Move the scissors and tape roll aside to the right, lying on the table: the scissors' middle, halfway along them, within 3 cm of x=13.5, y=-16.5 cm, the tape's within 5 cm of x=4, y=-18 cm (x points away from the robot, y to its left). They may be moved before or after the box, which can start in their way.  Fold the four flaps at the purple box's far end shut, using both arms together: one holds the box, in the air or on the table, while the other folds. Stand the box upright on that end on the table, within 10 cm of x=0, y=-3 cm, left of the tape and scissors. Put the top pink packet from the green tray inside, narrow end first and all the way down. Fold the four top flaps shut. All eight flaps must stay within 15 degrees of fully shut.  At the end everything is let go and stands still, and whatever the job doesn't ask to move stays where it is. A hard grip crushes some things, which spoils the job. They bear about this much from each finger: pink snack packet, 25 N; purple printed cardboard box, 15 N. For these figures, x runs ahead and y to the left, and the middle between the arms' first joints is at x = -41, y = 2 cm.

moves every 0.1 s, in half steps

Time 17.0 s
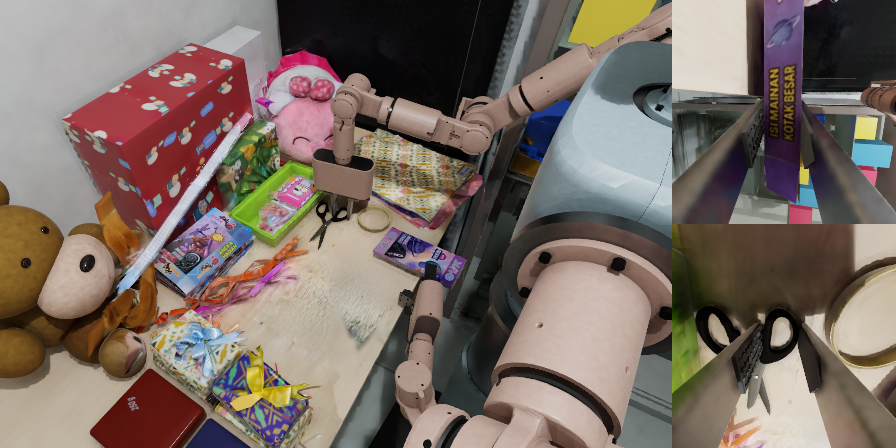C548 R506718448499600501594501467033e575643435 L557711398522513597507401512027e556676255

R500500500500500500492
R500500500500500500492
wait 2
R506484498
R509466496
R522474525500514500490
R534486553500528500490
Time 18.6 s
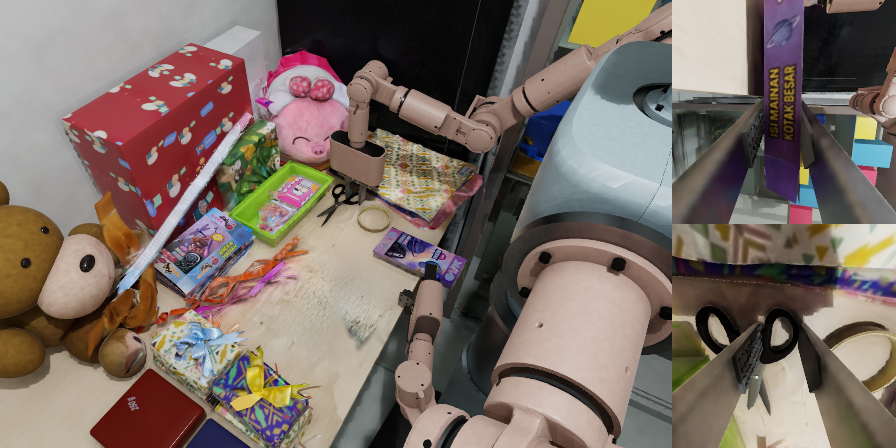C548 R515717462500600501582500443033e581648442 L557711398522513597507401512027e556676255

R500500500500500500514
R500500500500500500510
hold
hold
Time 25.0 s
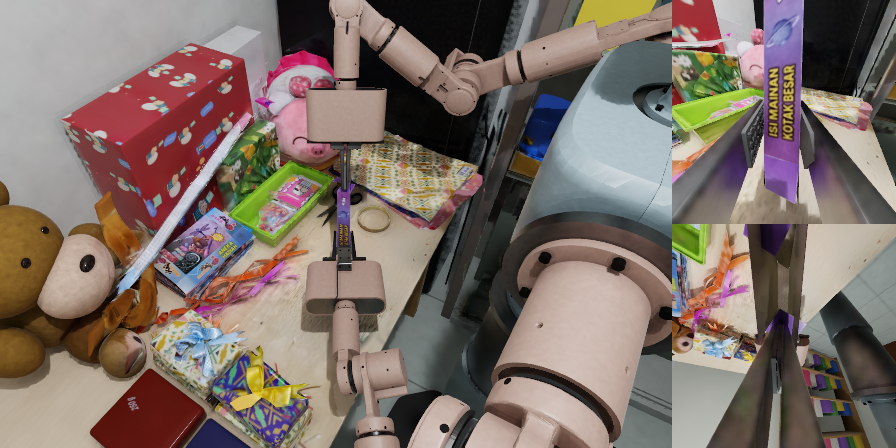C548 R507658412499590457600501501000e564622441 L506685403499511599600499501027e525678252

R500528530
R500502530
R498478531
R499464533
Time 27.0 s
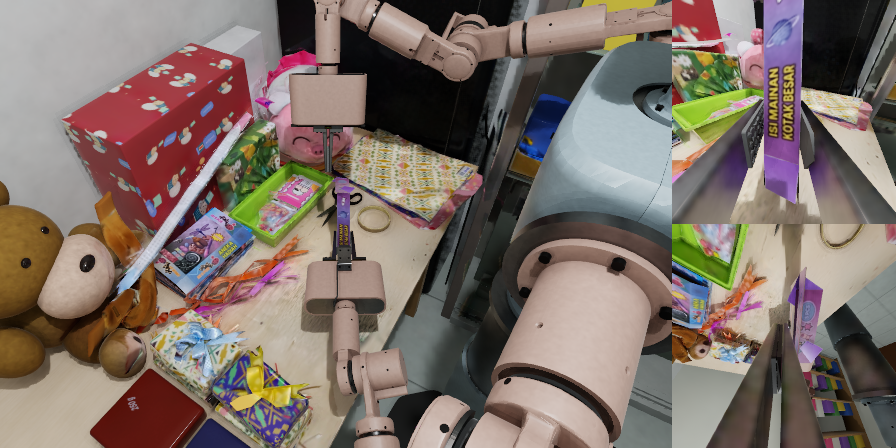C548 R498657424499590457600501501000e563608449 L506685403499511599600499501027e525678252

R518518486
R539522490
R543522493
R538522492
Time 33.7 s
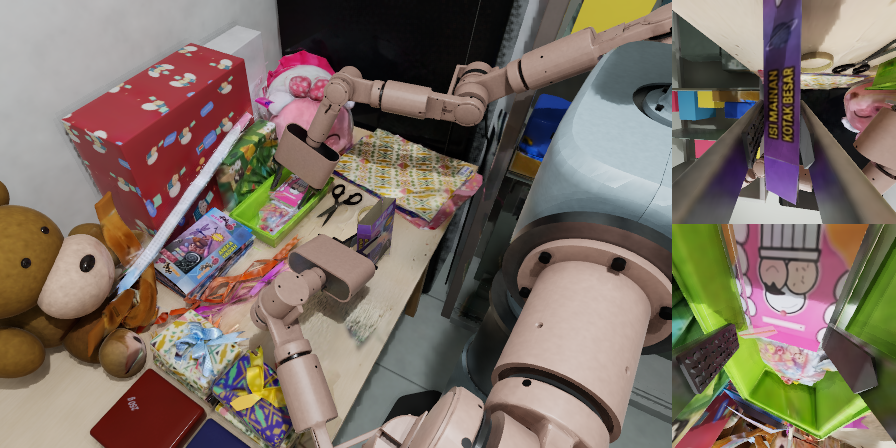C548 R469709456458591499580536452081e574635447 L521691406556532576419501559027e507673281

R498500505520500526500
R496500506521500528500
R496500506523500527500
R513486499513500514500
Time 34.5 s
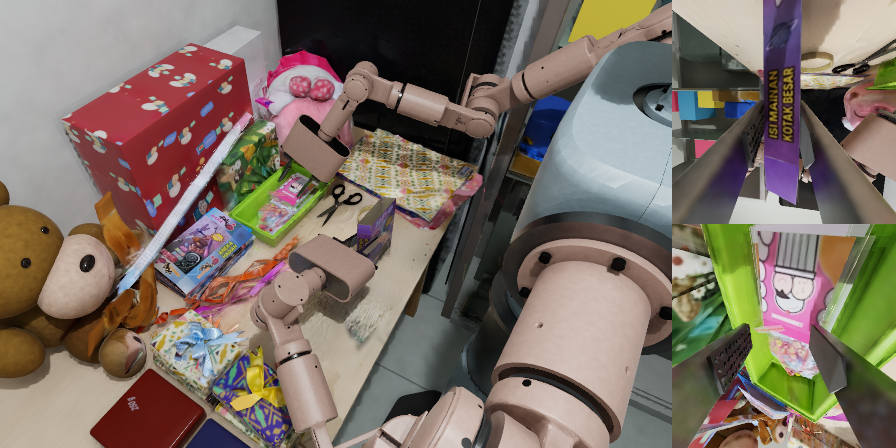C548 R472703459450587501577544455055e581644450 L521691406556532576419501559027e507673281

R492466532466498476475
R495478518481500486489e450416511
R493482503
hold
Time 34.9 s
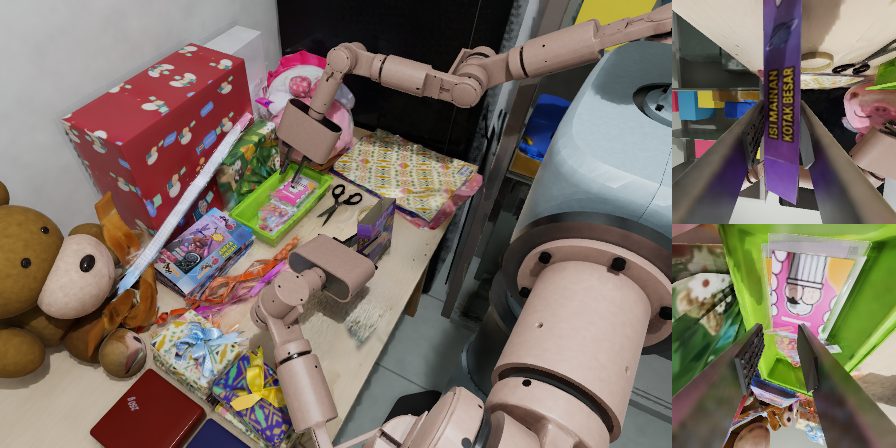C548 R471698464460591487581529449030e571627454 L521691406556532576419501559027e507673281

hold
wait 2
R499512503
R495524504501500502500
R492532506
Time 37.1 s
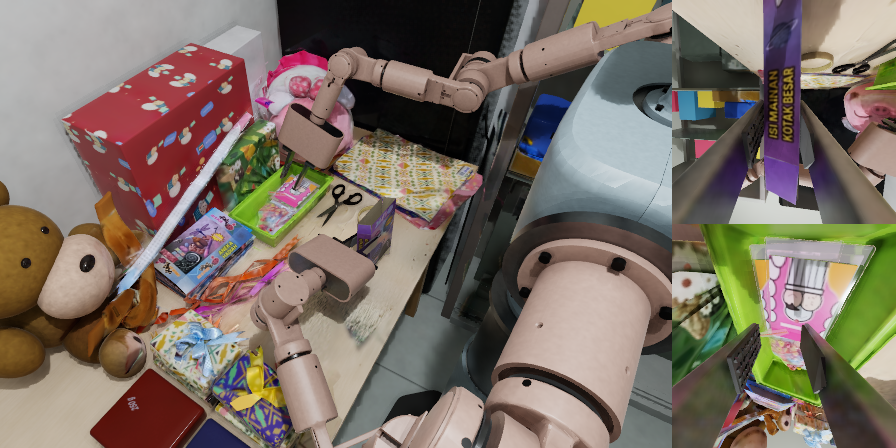C548 R472701463460591488581529450037e572629453 L521691406556532576419501559027e507673281

R512450462508502483538
R506484469506500489520
R499514483504498494507
R501518493
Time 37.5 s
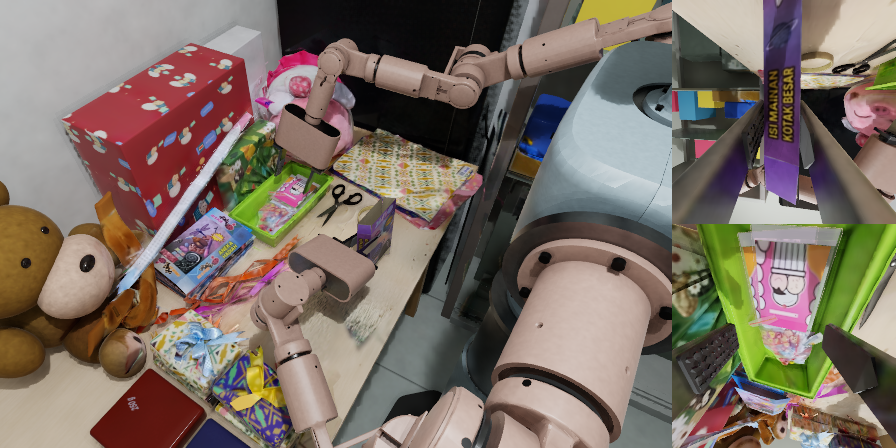C548 R473698457469595492583523450081e568624450 L521691406556532576419501559027e507673281

hold
hold
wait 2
R496514495
R494530492
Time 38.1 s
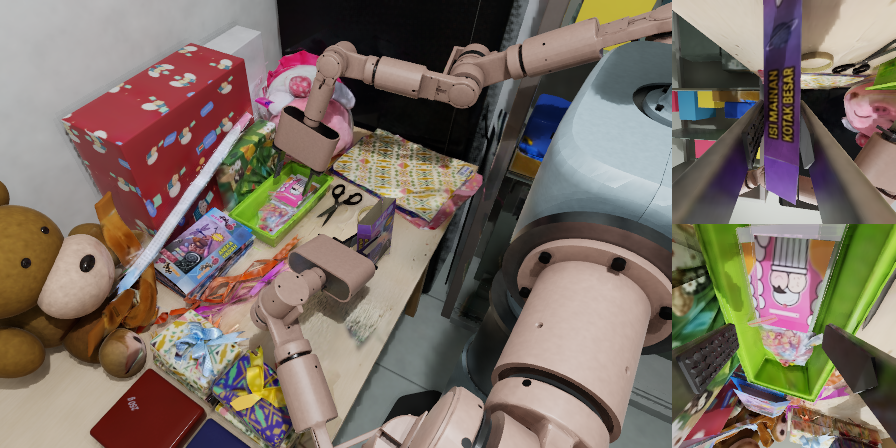C548 R472699456468595493583524450081e568624449 L521691406556532576419501559027e507673281

R495536489497500499500
R499536492
R499534494
R497530497
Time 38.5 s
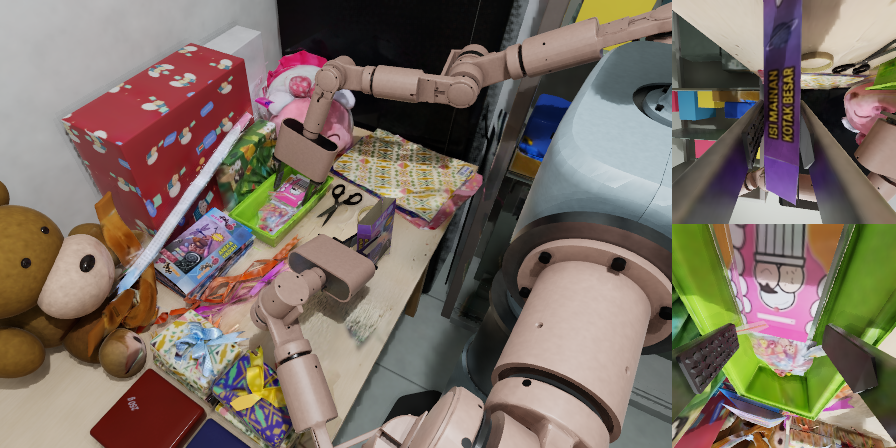C548 R472706455469595492583523450081e567622447 L521691406556532576419501559027e507673281

R497526497
R496518500
R493514503504502505500
R489508505507504510500
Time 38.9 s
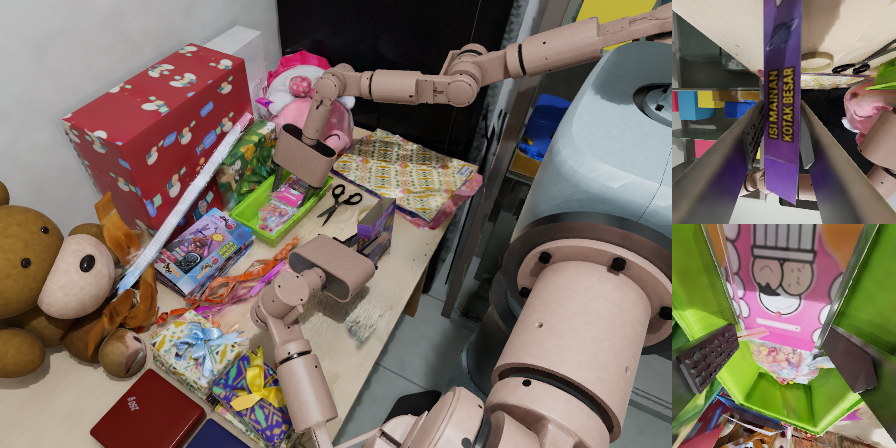C548 R470710455466594494582526450081e566622446 L521691406556532576419501559027e507673281

R495510504505508507500
R498510510503514501500
R497504508500508500500
hold
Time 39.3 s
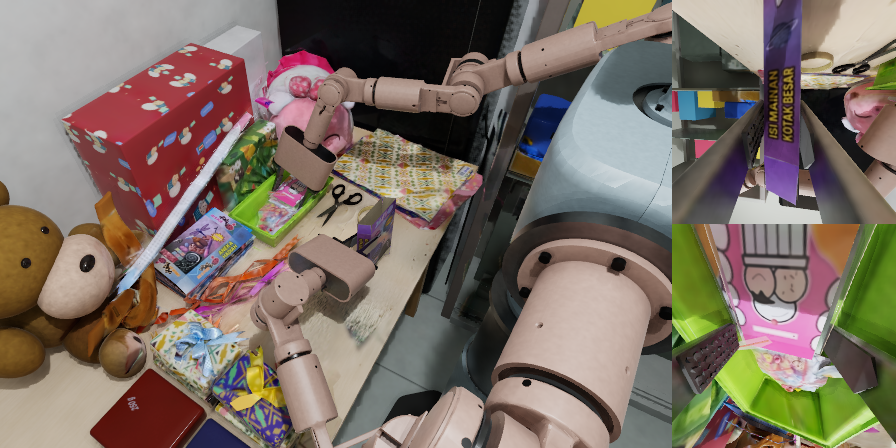C548 R470711457465593497579528445081e568626446 L521691406556532576419501559027e507673281

hold
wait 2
R498500501
R495500504
R493502503501504502500
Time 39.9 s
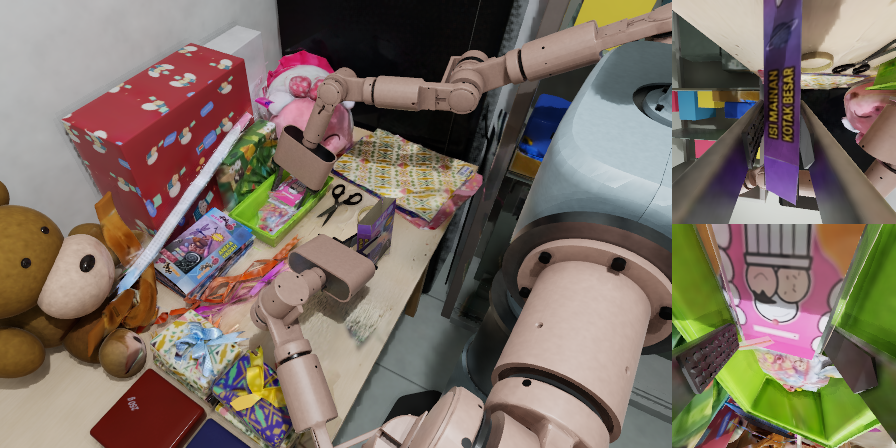C548 R469711457464593497578528444081e567625446 L521691406556532576419501559027e507673281

R494504501503508501500
R497506499
hold
R499500498501500502484
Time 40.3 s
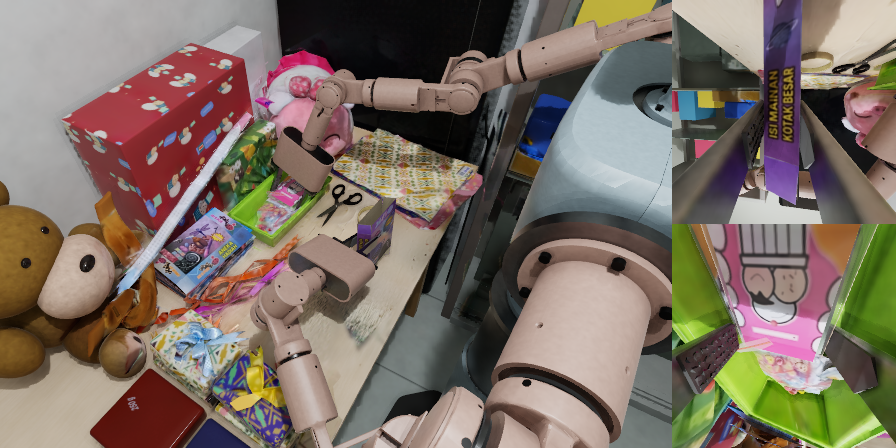C548 R468712457464593499577529443081e567625445 L521691406556532576419501559027e507673281

R502502499501500502484
R504504498500500500493
hold
hold
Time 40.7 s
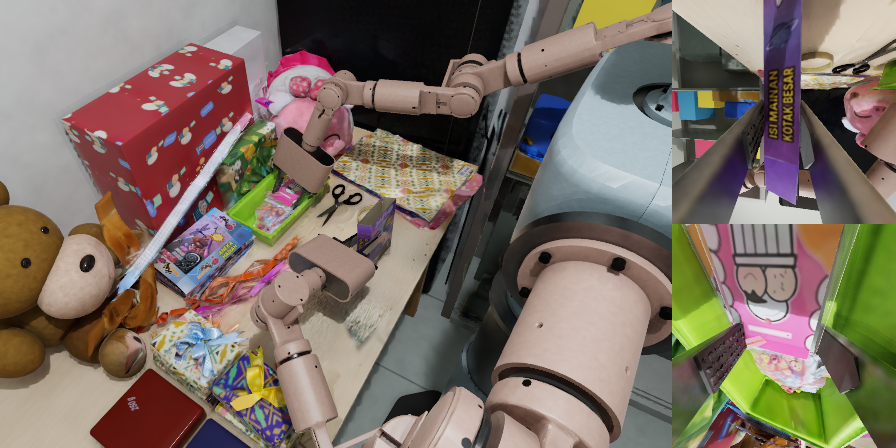C548 R468712457463593500577530443066e568628445 L521691406556532576419501559027e507673281

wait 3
R509500496
R518500490
R518500490503498503500
R514496492505500507500
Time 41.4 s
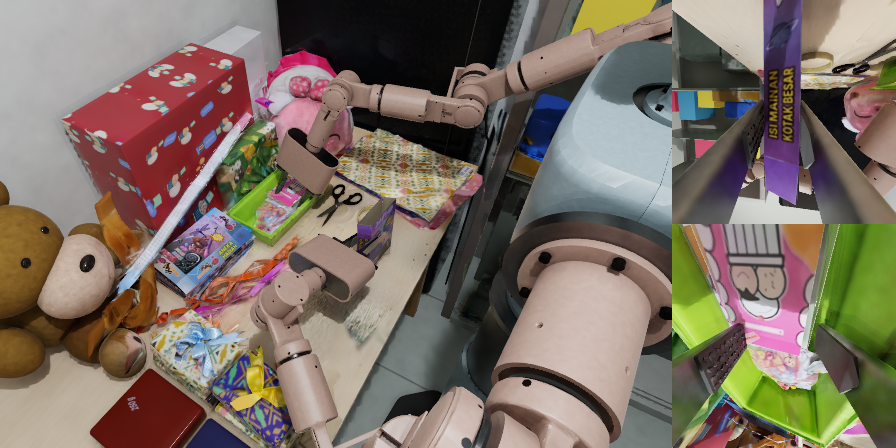C548 R471711455461592501576532443066e572634445 L521691406556532576419501559027e507673281

R511500495504500505516
R506504499503498501516
R502504499500500500506
hold
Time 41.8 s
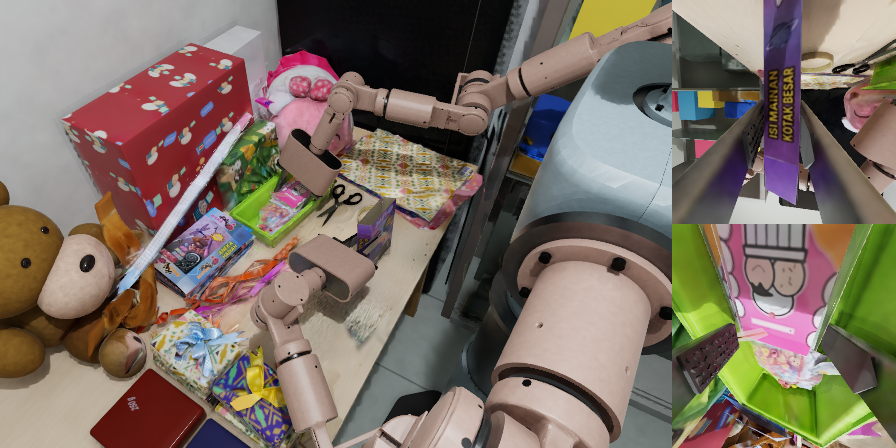C548 R471711455460592502575534444081e575638445 L521691406556532576419501559027e507673281

hold
hold
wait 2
R497500503495500493500
R494500507491500489500
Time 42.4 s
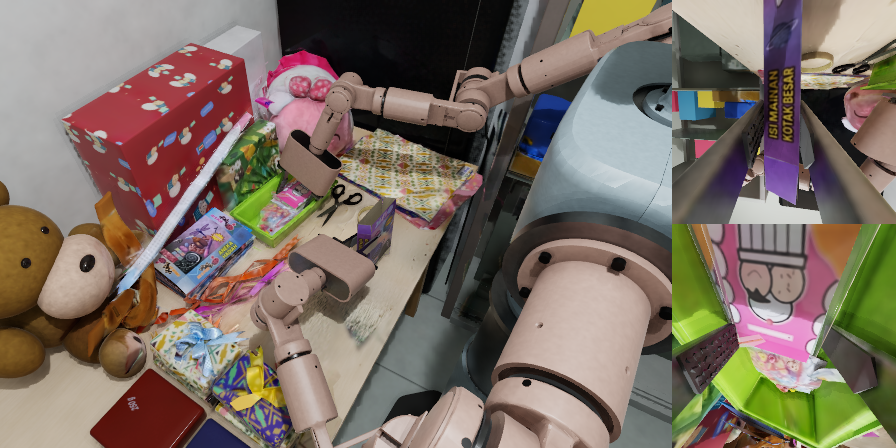C548 R472712455464593500577530443081e573635445 L521691406556532576419501559027e507673281

R491492504493500494500
R496492500
hold
hold
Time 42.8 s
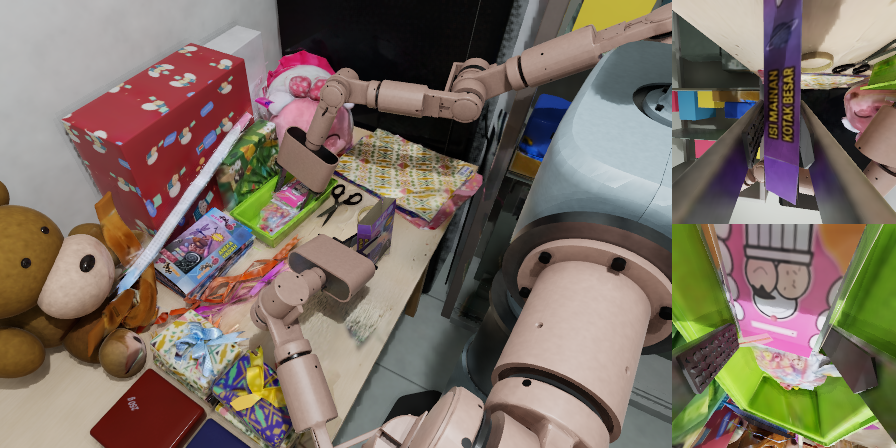C548 R471711456465594498577528442081e570630446 L521691406556532576419501559027e507673281

hold
hold
R497500503500506500500
R496500506500514500500
R496502506499512498500
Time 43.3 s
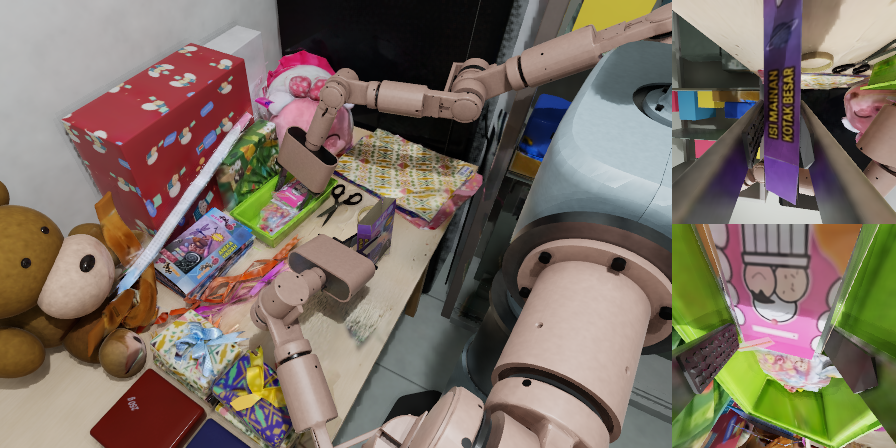C548 R471712456465594500574527438081e569629445 L521691406556532576419501559027e507673281

R495504504498508496500
R494504502497504497500
R496504502494502496500
hold
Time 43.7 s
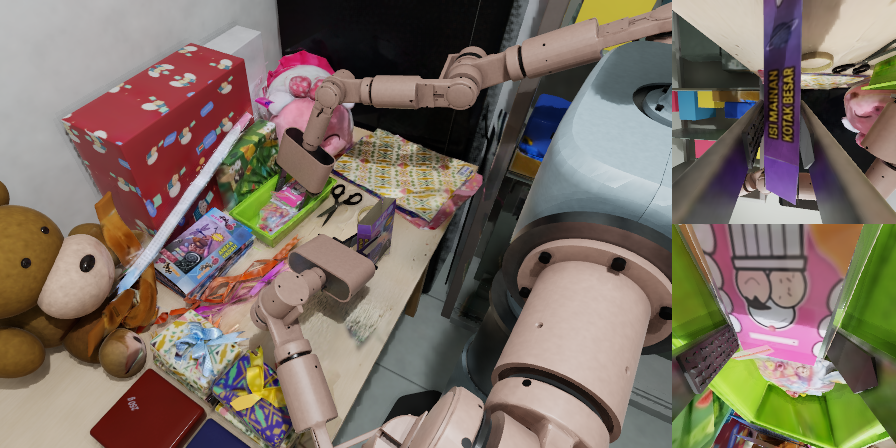C548 R471714457468595498572524435081e566622445 L521691406556532576419501559027e507673281

R494492501
hold
hold
hold
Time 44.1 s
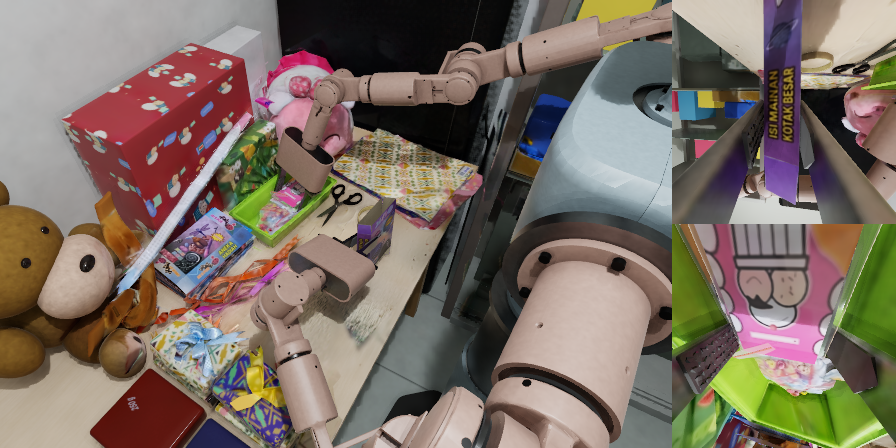C548 R470713457468595498572523434081e565620445 L521691406556532576419501559027e507673281

hold
R504500498
R505498496
R505500496500500500495
R504502498502500499495
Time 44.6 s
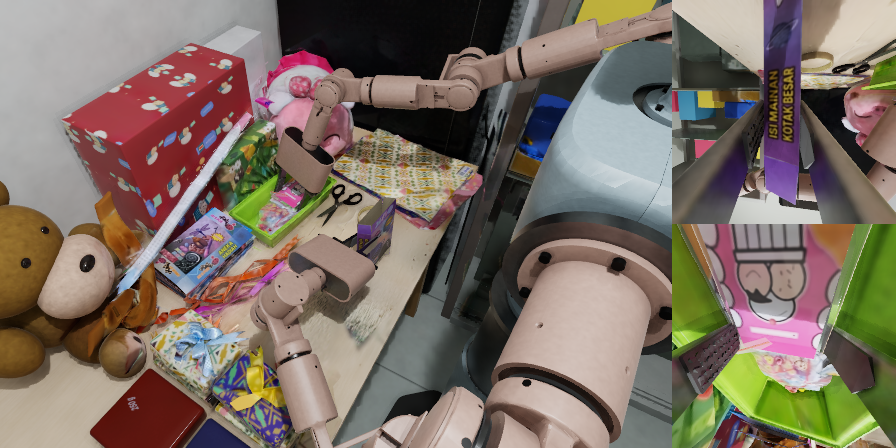C548 R471712456468595498572523435078e566623445 L521691406556532576419501559027e507673281

R503502501500500500493
R500500500500500500493
R501500502500500500493
R500500500500498500494
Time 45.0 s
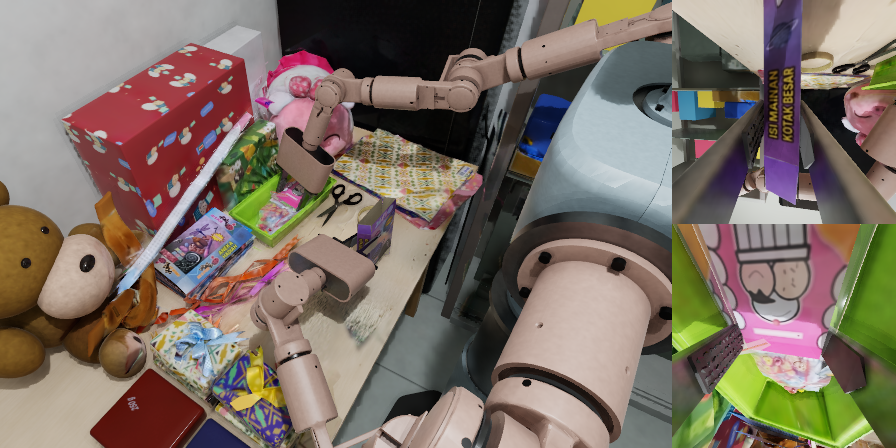C548 R471713456468595498572523435071e566623445 L521691406556532576419501559027e507673281

R502502499500500500495
hold
hold
R500488500500496500506
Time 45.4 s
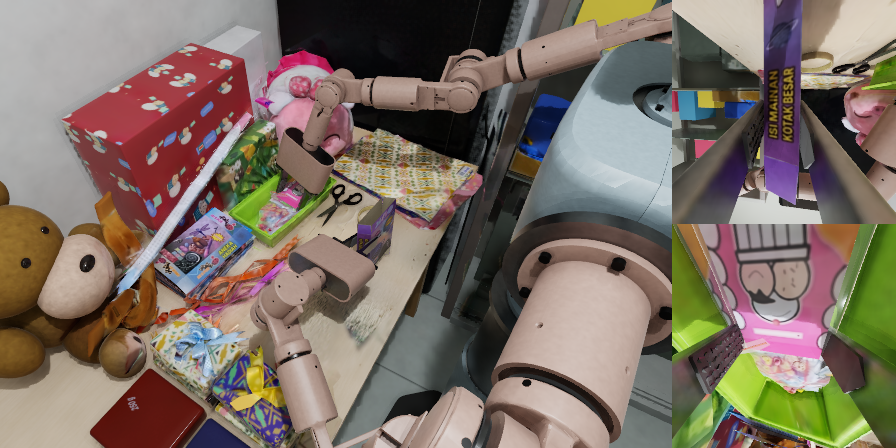C548 R471713456468595498572523435070e566624445 L521691406556532576419501559027e507673281

R501478497500490500500
R499464498500490500500
R499456498500490500500
R500444496500490500500
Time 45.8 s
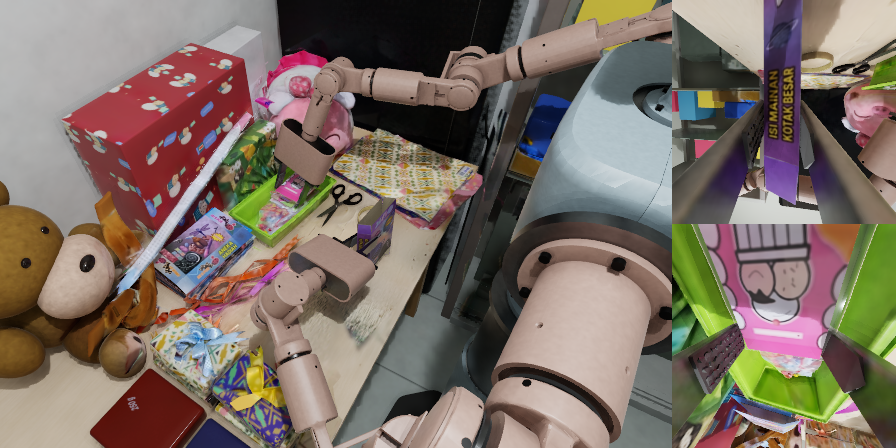C548 R471705455468595495577523441070e567624446 L521691406556532576419501559027e507673281

R504440494500494500500
R513430484
R522422475
R522438475
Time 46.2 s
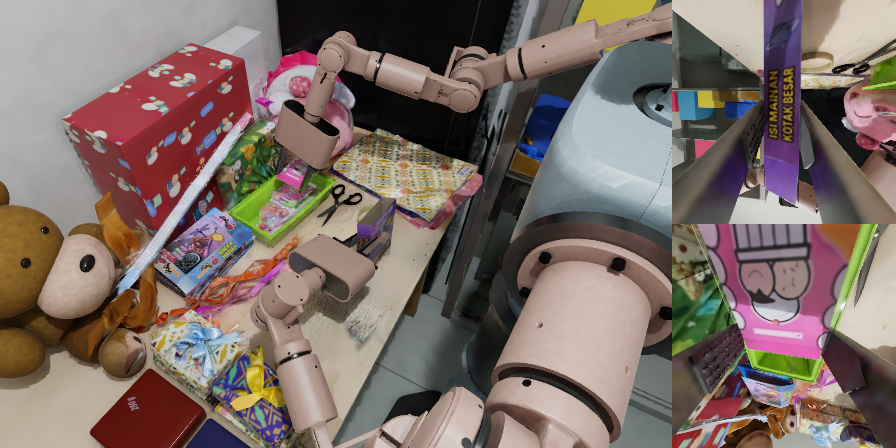C548 R473691452468595495578523442070e568625448 L521691406556532576419501559027e507673281

R517452479
R510474489
R503492497
hold
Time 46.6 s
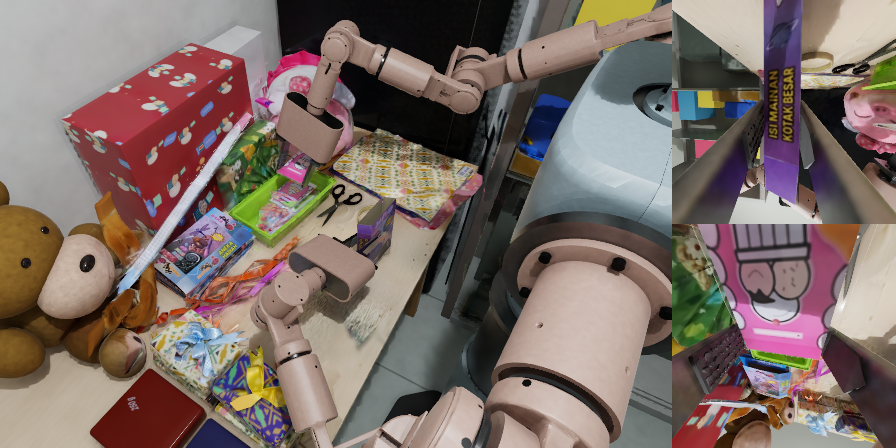C548 R475685450468595495579523443070e569627448 L521691406556532576419501559027e507673281

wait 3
R512494482496492500500 L508492492508506514500
R521486467491482500500 L513484486517512525500
R536474443483470501500 L517488479524514531500
R550464419477460501500 L523492477530514533500
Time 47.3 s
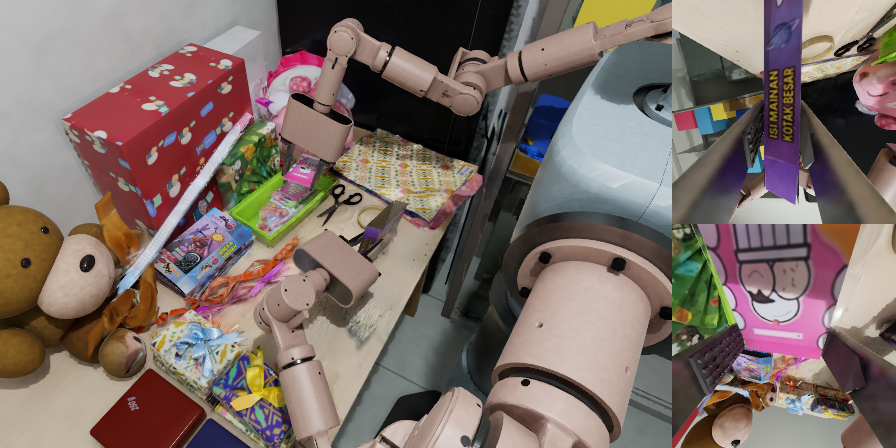C548 R481681440470594481587519455070e571629449 L524688403556532576427476564027e508673277

R558460412474456500500 L526500474530516535500
R561458408474454500500 L523504473532516534500
R564462407474454500500 L518510471533516531500
R569466407476454500500 L516514471532516530500
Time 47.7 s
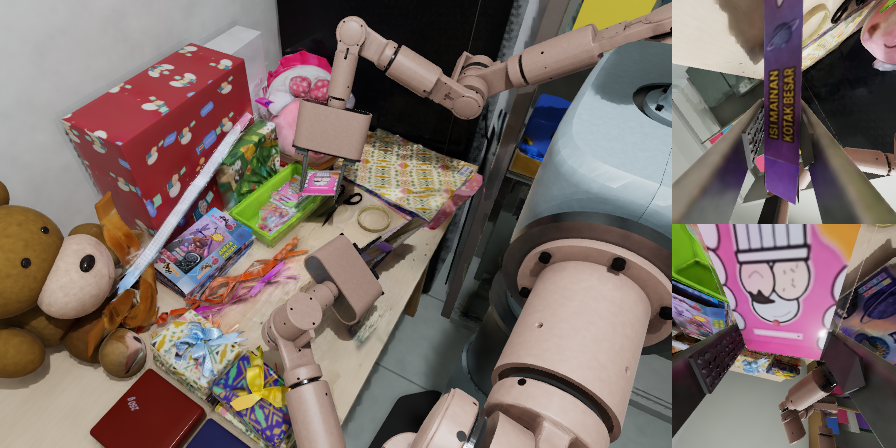C548 R494673421481588456598513485070e572632449 L528689398558527577446442561027e509675270

R574474409478462499500 L511518471533514527500
R577480410482468499500e510538463 L510522472535514526500
R583490410484470498500e514546457 L505524476531514521500
R585492409482470499500 L502522480528512519500
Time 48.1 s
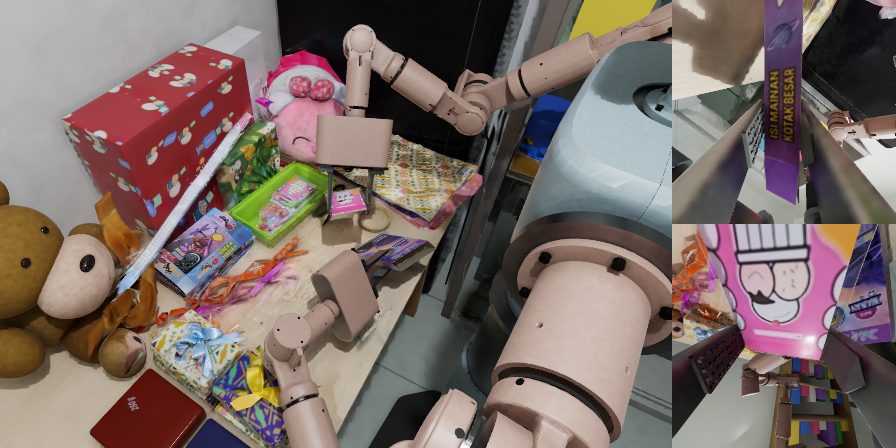C548 R511669403495581441599511507070e574638443 L530693392562519576466419548027e510675266

R585494413483470501500 L502512488513506510500e510502498
R583494414485472500500 L500502496
R587494414485470500500
R590494415483470501500
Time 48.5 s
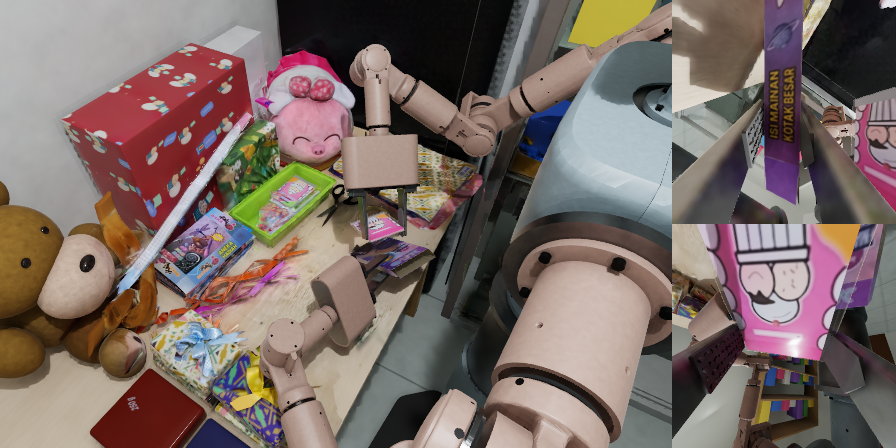C548 R528668385508574433596514526070e579647435 L530695391562519576469417546027e510675266

R594496420485476500500
R598498425488480498500
R597500432491482500500e543544473
R594500435491484500500e546542480
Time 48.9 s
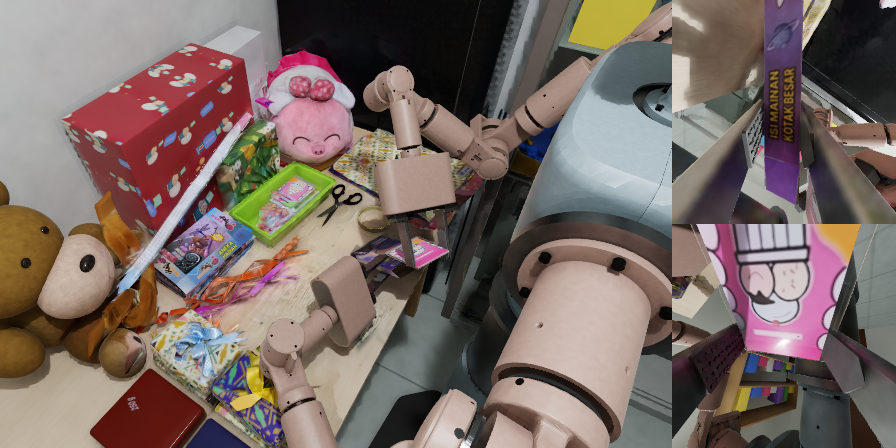C548 R546667371517568429591516538070e585654428 L530695391562519576469417546027e510675266

R557522465494490501500
R516540491
R503528501
R503508501e505502517
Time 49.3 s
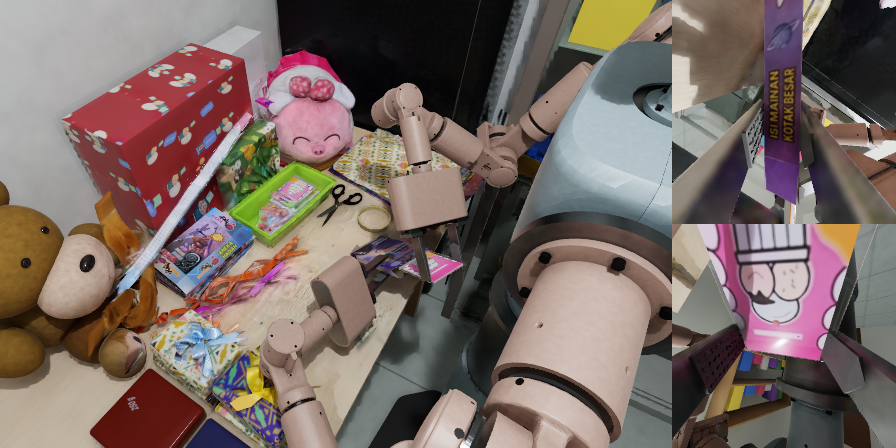C548 R553672366520566428590517541070e591659428 L530695391562519576469417546027e510675266

Re501498517
hold
hold
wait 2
R503512503
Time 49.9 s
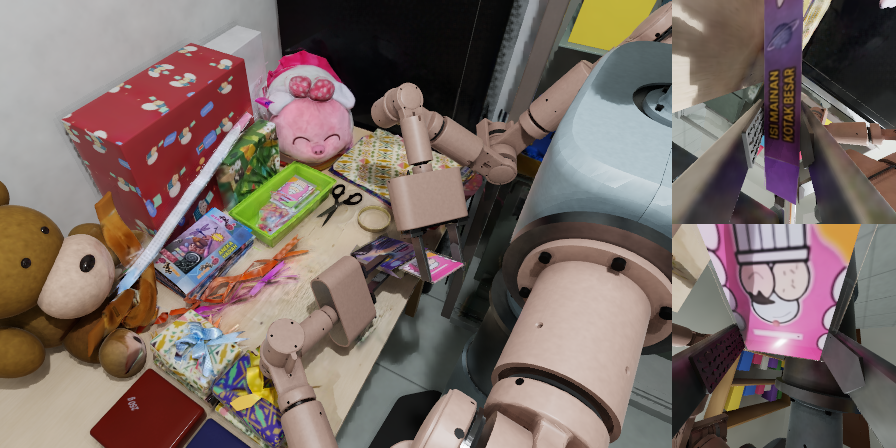C548 R553672367520566428590517541070e591659430 L530695391562519576469417546027e510675266

R507524506
R498526516
R487524525e504496535
R482524529e499492538
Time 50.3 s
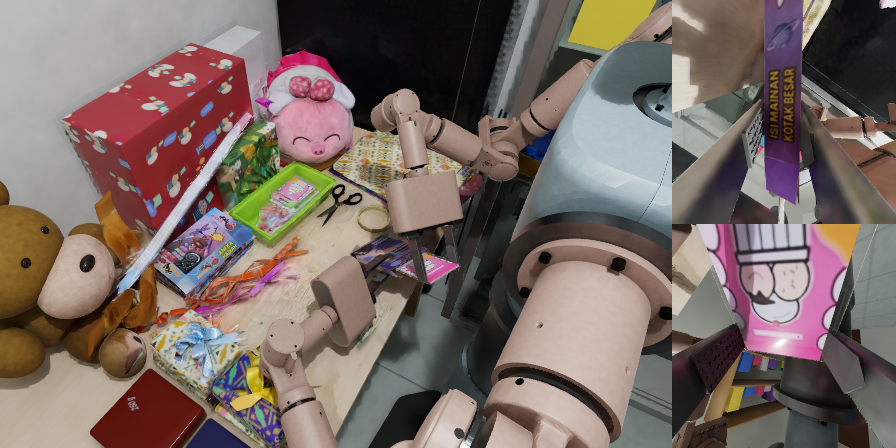C548 R552676369520566428590517541070e593660433 L530695391562519576469417546027e510675266

R481524532
R482524529
R483526527
R485526526
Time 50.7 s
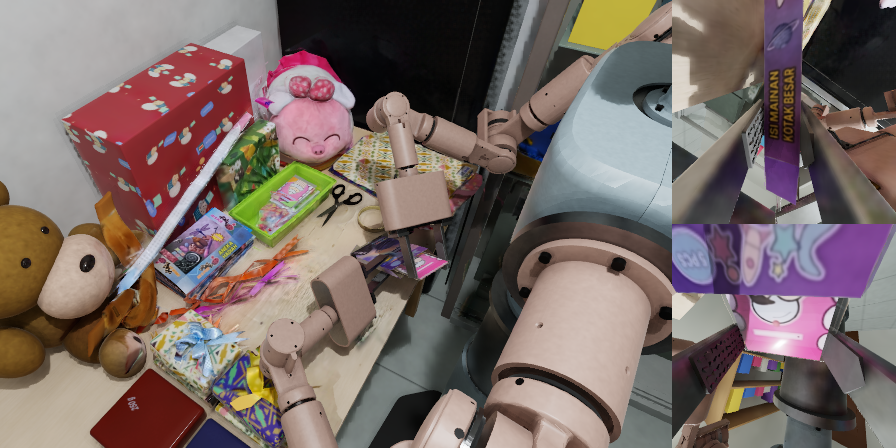C548 R549681375521566428589517541070e593659438 L530695391562519576469417546027e510675266

R487524525
R493512514502500499514
R498504505502500499512
R500500500500500500505
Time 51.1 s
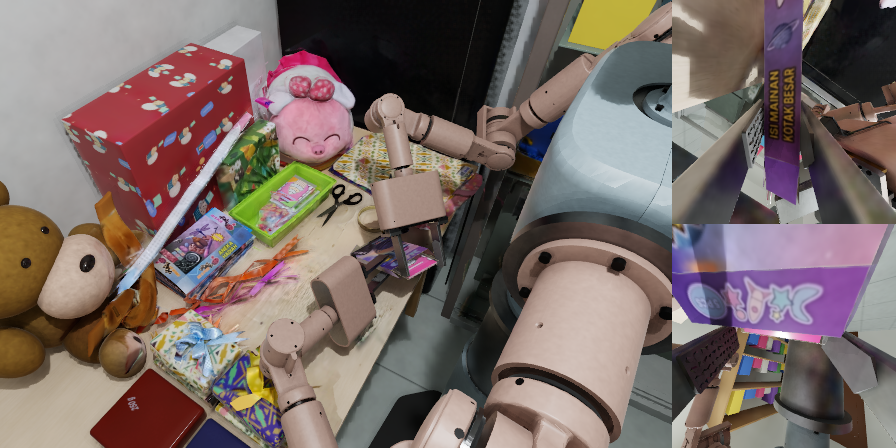C548 R547684378521567428590517541081e593658440 L530695391562519576469417546027e510675266

hold
hold
hold
hold
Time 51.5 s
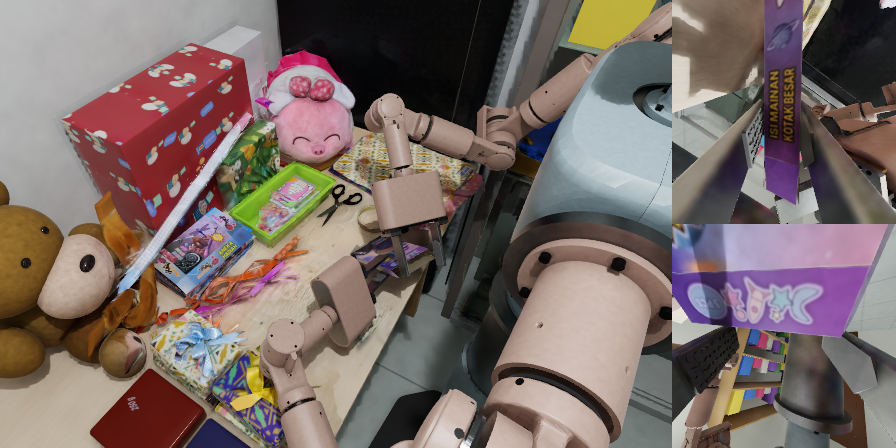C548 R547684378521567428590517541081e593658440 L530695391562519576469417546027e510675266

hold
hold
hold
R497480503504504498500
R493460505508510499500
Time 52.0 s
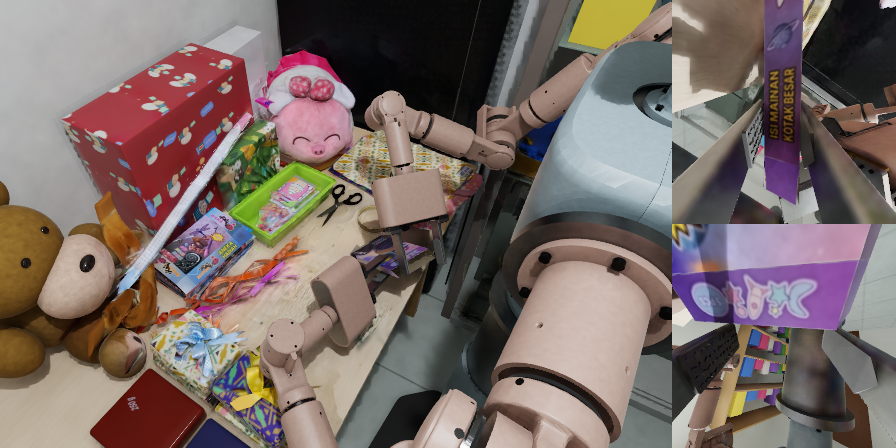C548 R547682379520568429591514539081e592657440 L530695391562519576469417546027e510675266

R480432515516520497495
R472410521522528495495
R455410537534542494493 L500492509490494491500
R443418549546552491493 L498484516477490482500
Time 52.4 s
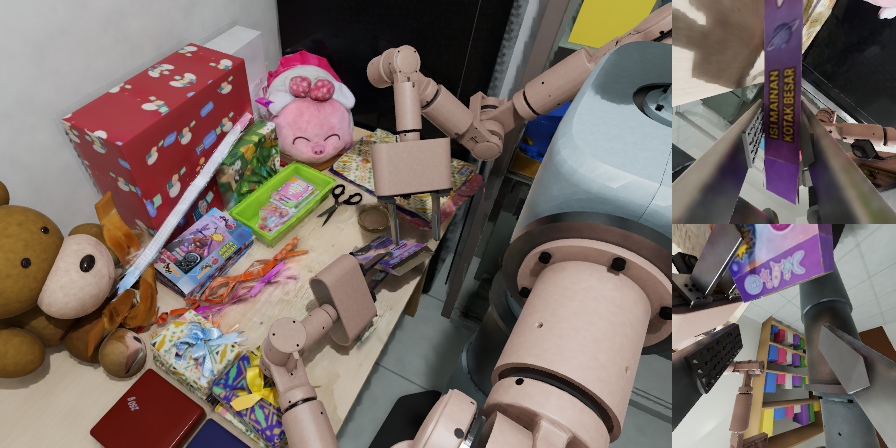C548 R540666385507581441599502514073e583649440 L529694392561520577462422551027e511675266

R434436559548556490493 L496480521469488479500
R432452560548556490493e436406519 L493478525466486476500
R425486569547554488493e450414526 L490480528467484473500
R416512582548552490493 L488484527468484472500
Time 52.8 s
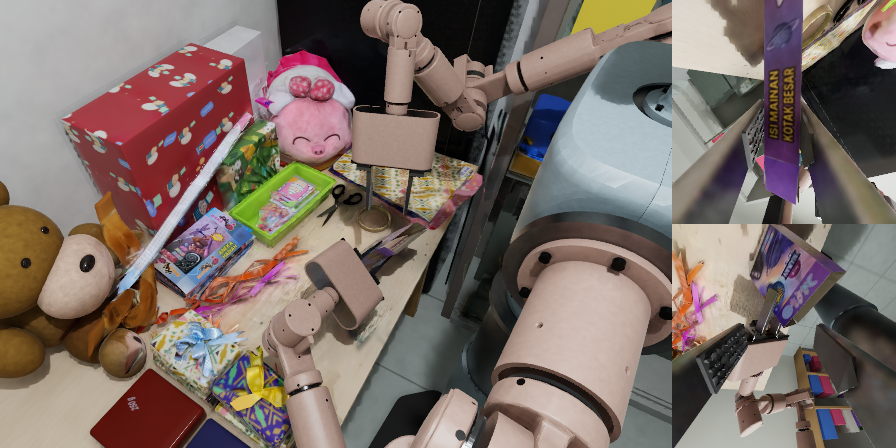C548 R525660399497596472596495471063e570632442 L528690397557528577442448562027e510675270

R419532581544552490493 L483488527468486470500
R424538576541548489493 L481492528469486470500
R444532557531534491493 L477498527471484469500e499494538
R461520536521522493493 L476500526470484467500
